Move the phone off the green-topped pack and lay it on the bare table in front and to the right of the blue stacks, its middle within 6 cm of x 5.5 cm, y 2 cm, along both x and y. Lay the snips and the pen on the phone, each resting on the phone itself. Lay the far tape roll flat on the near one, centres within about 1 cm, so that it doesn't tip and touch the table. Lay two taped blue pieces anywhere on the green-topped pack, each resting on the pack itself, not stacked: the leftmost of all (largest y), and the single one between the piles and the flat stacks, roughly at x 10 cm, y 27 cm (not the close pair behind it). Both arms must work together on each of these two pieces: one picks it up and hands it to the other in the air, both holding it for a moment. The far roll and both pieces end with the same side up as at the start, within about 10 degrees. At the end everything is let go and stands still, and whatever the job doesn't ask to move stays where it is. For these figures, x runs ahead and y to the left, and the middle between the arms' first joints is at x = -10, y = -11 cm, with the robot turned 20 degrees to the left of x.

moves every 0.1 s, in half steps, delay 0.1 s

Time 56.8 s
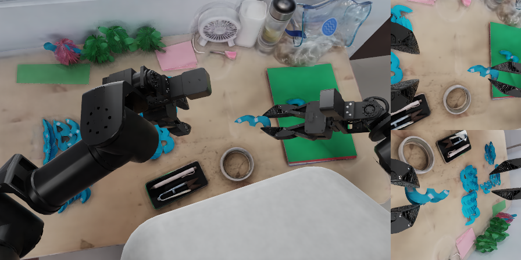C575 R547704309423562518523499597028e623629223 L487691308543590506514500401044e415641241

R630528475498528500490e522472435 L379486485503474480500
R630528477498530498490 L383488485503476480500
R623530479498530498490 L408490491503482486500
R615532481498528500490 L430494492503486490500
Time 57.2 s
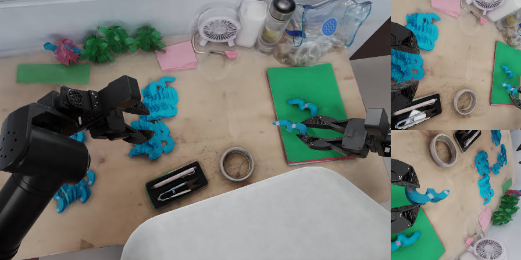C575 R572709305429561533542500591028e627624213 L466689305553583515529499404044e404641220

R581548485498518500490 L468496496502494494500
R549560491498508498490 L484500499
R518558497
R506552504e463548512
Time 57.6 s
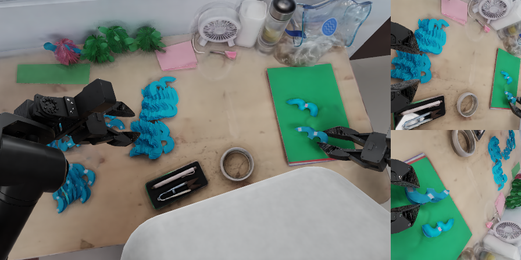C575 R584720303432563538549500587028e624627210 L462688305555582517531499405044e402640214

R500534504e471536508
R500516506
R502504506
hold
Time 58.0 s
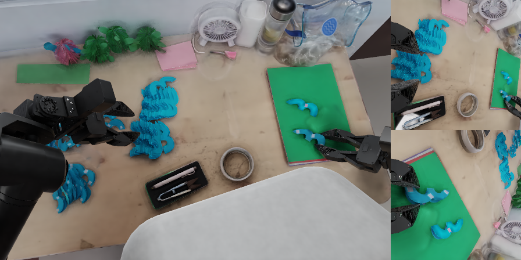C575 R584726303432563538550500587028e620632212 L462688305555582517531499405044e402640214

hold
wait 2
R498498502502500500517
R498500502502500500517
R500500500500500500515
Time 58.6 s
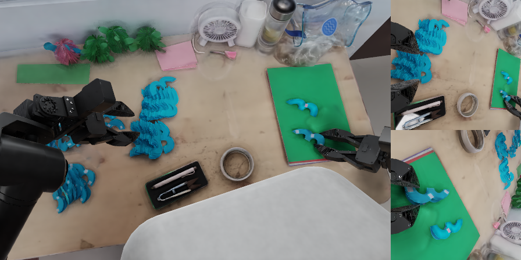C575 R584726303432562539549500587038e620633212 L462688305555582517531499405044e402640214

R502500500500500500506
hold
hold
hold
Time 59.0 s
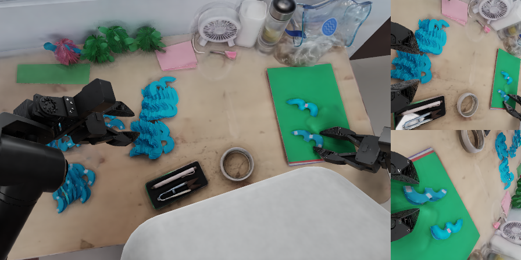C575 R584726303432562539549500587043e621631211 L462688305555582517531499405044e402640214

hold
R510476495
R523452487
R541428476
R552414467
R558416463
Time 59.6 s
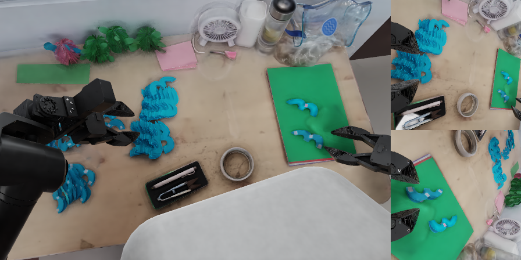C575 R590714300432561539550500587043e626624207 L462688305555582517531499405044e402640214

R558422461
R544442466e514454465
R533460476e504474468
R517480489
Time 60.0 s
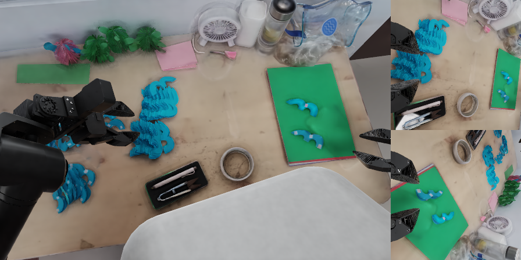C575 R601699294432562539549500587043e632611201 L462688305555582517531499405044e402640214

R504494496
R496498498
hold
hold
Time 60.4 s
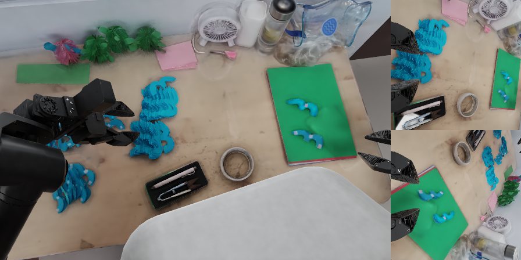C575 R601698293432562539549500587043e632610199 L462688305555582517531499405044e402640214

hold
hold
hold
hold
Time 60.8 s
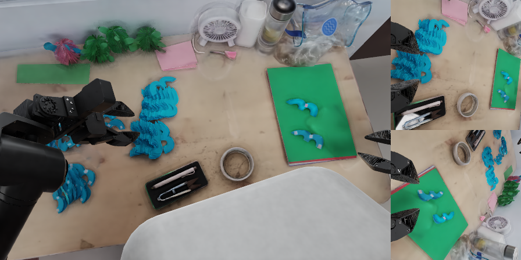C575 R601698293432562539549500587043e632610199 L462688305555582517531499405044e402640214

hold
hold
hold
hold
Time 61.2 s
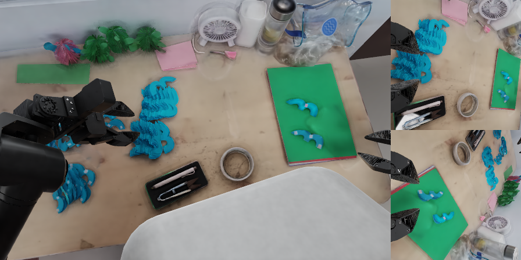C575 R601698293432562539549500587043e632610199 L462688305555582517531499405044e402640214

hold
hold
hold
hold
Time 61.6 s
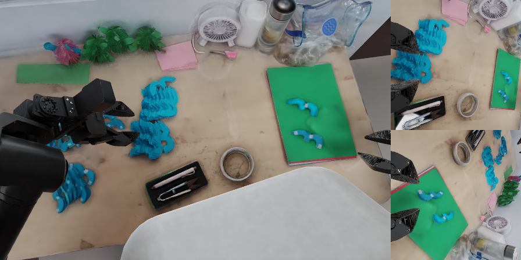C575 R601698293432562539549500587043e632610199 L462688305555582517531499405044e402640214

done
